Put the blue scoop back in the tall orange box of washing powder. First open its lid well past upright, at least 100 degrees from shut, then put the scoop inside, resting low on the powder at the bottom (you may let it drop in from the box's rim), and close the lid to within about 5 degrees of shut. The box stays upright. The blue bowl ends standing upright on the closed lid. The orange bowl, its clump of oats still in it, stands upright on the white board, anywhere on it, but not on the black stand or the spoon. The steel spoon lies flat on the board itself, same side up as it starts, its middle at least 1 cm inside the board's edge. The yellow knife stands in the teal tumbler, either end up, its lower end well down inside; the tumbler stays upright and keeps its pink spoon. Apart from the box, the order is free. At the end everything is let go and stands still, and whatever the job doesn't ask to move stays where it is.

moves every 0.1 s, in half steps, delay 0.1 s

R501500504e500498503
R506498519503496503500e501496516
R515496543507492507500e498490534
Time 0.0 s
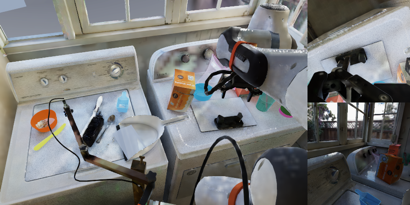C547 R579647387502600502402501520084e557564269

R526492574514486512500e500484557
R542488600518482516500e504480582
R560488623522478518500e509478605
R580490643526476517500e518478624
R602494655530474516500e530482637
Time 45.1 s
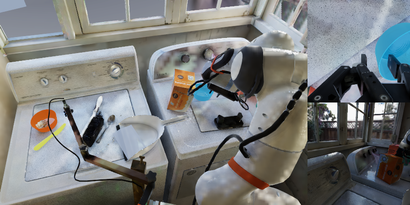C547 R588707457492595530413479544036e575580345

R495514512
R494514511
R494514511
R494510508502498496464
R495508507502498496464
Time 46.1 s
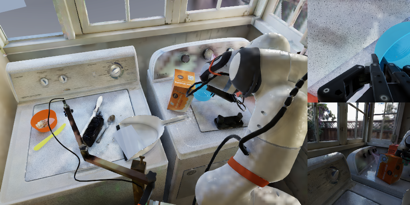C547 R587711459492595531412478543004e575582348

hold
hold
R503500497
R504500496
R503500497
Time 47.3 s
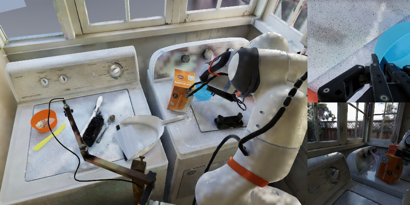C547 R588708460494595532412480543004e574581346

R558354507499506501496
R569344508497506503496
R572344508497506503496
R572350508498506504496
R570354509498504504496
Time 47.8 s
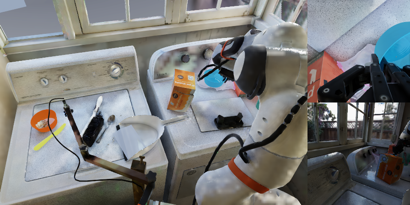C547 R600685463496595532414480546004e574576339

R569358511498504504496
R569358513497504503496
R569358516
R570358518497504503496
R574360519
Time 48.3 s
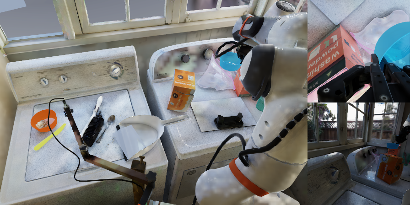C547 R617657465497595532416480550004e576573335

R575386521498504504497
R578414524
R578440529498502504496
R557468530
R558488531
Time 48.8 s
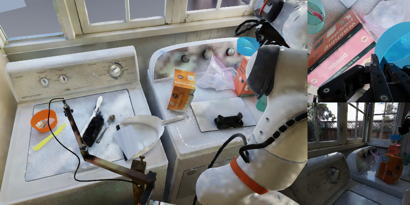C547 R632639466499595532418481554004e581576336

R557500530500494503496
R557504527500492503496
R553502525501492504497
R540498523501492504497
R527498521501492504496
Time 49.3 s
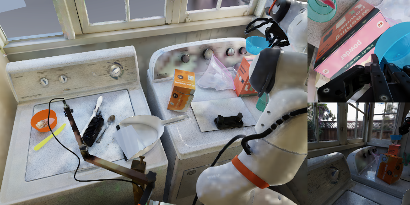C547 R643641468500595531419482555004e585581342

R517498519503492506497
R513500518503492506496
R511500515503492506496
R509500513503492506496
R509500513503492506497
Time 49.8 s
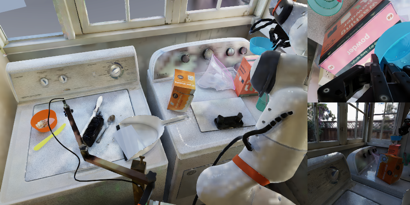C547 R648643469500595531419482555004e589585345

R506500513503492506497
R502496511503492506497
R497494511503492506496
R494492511503492506497
R490490509503492506497
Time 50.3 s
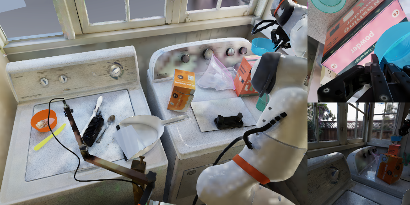C547 R651644470500595531419482555004e590587346

R491490508503492506497
R491492508504494507497
R493494507503496506496
R494498505503498506497
R496500504
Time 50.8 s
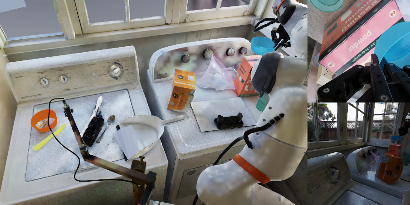C547 R650643470497595531417480553004e591588346

R496502504
hold
hold
hold
hold
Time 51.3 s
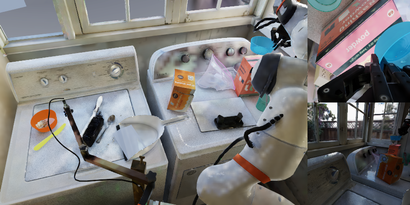C547 R650643471496595532417479552004e592589347

R521508500500504500497
R544518501500510500497
R556534503500512500497
R556544506500514500497
R548544508499514499497
R535532512500512497497
R523526514502510496497
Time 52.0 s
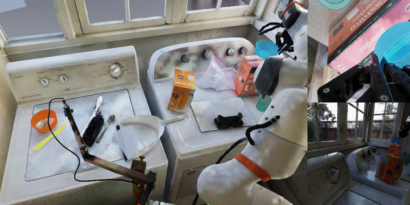C547 R658650470496595531420479556004e595593349

R515522514502508496497
R512520511502506496497
R511520509502506496497
R510518508502506496497
R508516506502506496497
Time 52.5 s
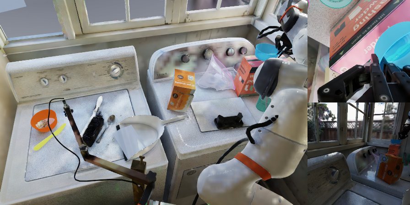C547 R659654471497595531421479557004e596595350

R507516505502506496497
R506514503502506496497
R504516502502506496497
R503514500502506496527
R501512499500504497527
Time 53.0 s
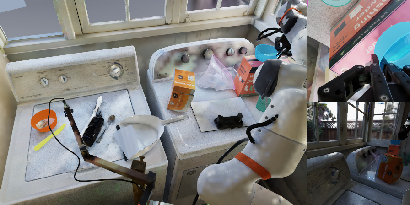C547 R660655472497595531421479557005e596595350

R501508499500504497524
R501506499500504497515
R501506499500504497506
R501506499
R501506499
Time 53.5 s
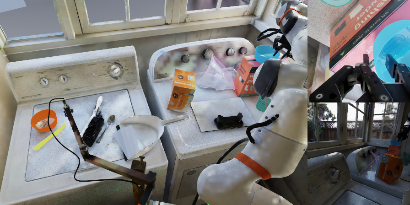C547 R660656472498595532421479557030e596595350

R500504497
R497502497
R496498496
R496496496
R497494494
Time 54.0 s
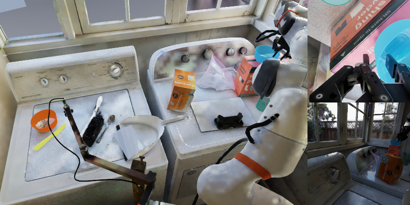C547 R660657472499595532422480559030e595595351

R497494494
R499496496
hold
hold
hold
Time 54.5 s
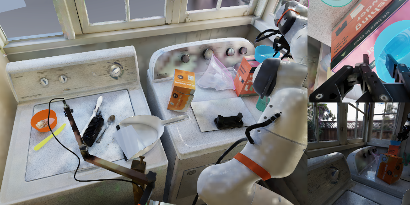C547 R660656471499595531422480559030e595594350

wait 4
R500478494
R501454486
R480422475499496499500
R458398465
R442404463496496498500
R434420465494496500500
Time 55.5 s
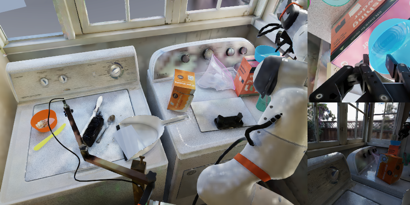C547 R657644470500594533421479557030e593590347

R449456470494498500500
R471486477493498498500
R491506481493500498500
R499512484493500498500
R502510487493500498500
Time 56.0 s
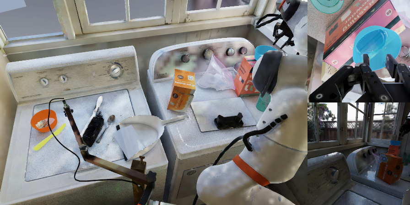C547 R650638467498594533420479556030e589584343

R503504489494500497500
R505502490
R503500492
R502498496
hold
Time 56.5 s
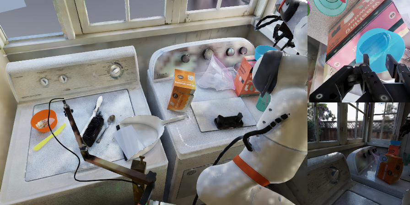C547 R651639466499595531420481557030e589584343

hold
hold
R485502508e497500503
R451508520499500501500e486498505
R395516538496498504500e468494510
R326524555493496504500e448488512
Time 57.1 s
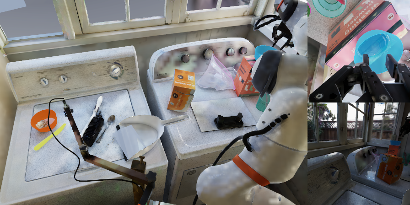C547 R646639468499596530420481557030e586583344

R259532561490494504500e427482512
R201540557487492504500e410476508
R277530534491494502500e432480499
R254532517490494501500e427476493
R223538497492494500500e419472484
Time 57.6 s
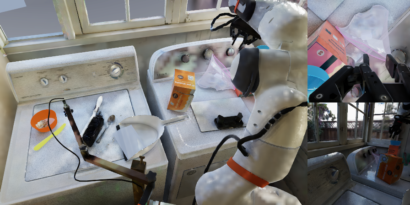C547 R598645478495598521418484555030e573581346

R288530492494496500500e439476483
R231536473494494497500e423474475
R191540444493492495500e414470464
R265532451496494496500e435476470
R227536421497490494500e426474459
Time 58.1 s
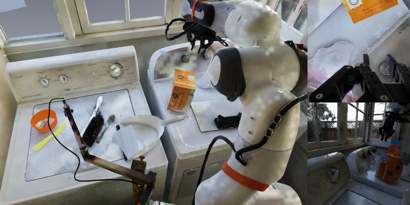C547 R543652472496599513415490551030e558578344

R210540385499490493500e423472448
R285532405500492494500e447476456
R260534372502490493500e442474447
R257536342503490492500e442474439
R325528378503492494500e461480451
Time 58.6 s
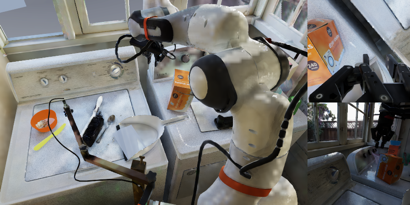C547 R494658451501599510411496545030e545574336

R314530350505490493500e458480444
R322530332506490495500e464478439
R319532311509488495500e464478433
R330532303509488495500e469480433
R363526322509488498500e479482438
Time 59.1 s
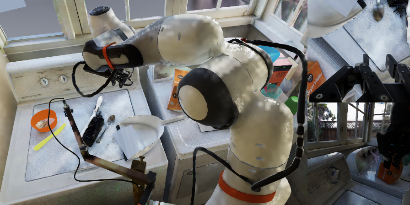C547 R456664417507599512408501538030e536571327

R408518362508492500500e488484451
R449512417507494502500e497488467
R479506465506498503500e504492483
R493502495
R497500508
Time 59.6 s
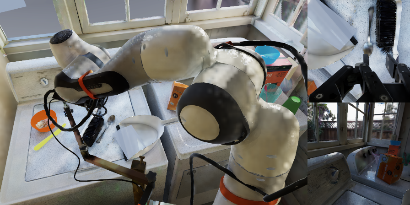C547 R445667397509598516406503535030e533569319

R495500510
R494500508
R493500507
R494500505
R496500501
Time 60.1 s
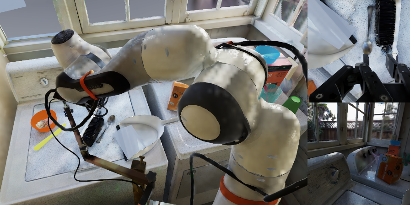C547 R445667399507598517406501535030e534569319

hold
R497500497
R497500497
hold
hold
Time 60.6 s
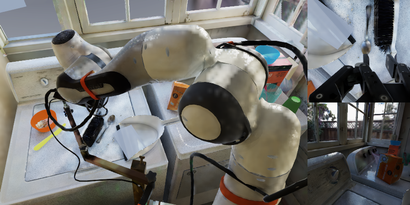C547 R444667398507598517406500535030e534569319

hold
hold
R506508503494500505488
R511514506488498511488
R519530512478498520491
R526540517470496530500
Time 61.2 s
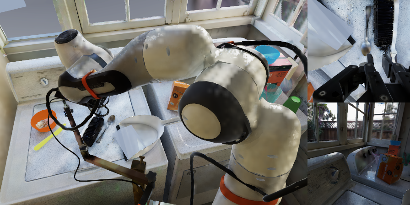C547 R445669399503599513406498535018e535569320

R527548518466496536500
R526554520463496539500
R518568516473496530500
R505584514482496519500
R494594511489496512500
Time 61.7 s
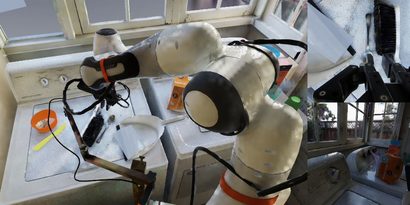C547 R452677404485599495408487536018e538570324

R480600502491496508500
R474594502494498505500
R474582502496498504500
R476568503
R479554503
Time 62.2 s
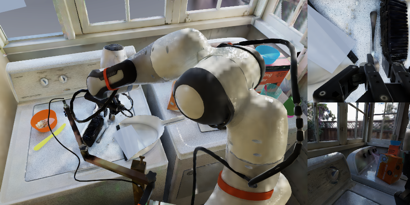C547 R452693404482598492408486536018e535574331

R480544505
R481536503
R481532503
R481530503
R483530505
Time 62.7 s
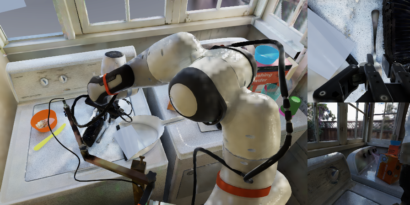C547 R451700404482598492408486536018e533577334

R483530505
R483530505
R483524505
R483518505
R484514503
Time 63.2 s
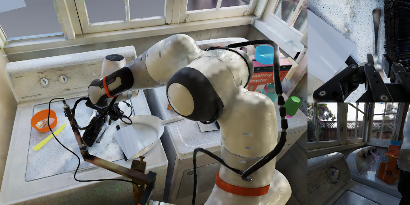C547 R450703404481598491408486537018e532578336

R483510505
R484508503
R487506506
R491504505
R497502506
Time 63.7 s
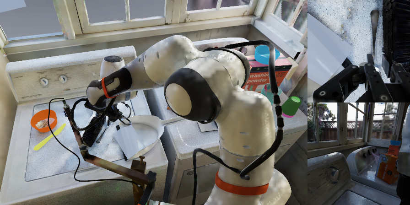C547 R448705404481598491408485535018e531579337

hold
hold
R504498499
R503498497
R504498496
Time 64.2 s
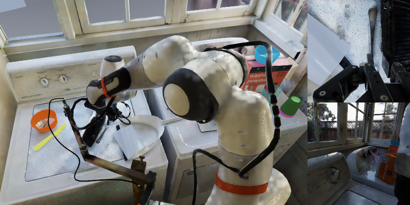C547 R448705405481598491408485535018e530580338

R503498497
R503498497
R503498497
R504498496
R500514494
R498530491
R496532493
R495540494
R493540498
R491538502
R493530504
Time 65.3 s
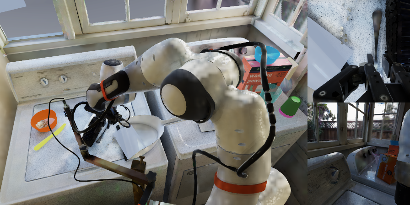C547 R448710403482598489407487535018e529581339

R494526505
R493524507
R493524507
R491522505
R491522505
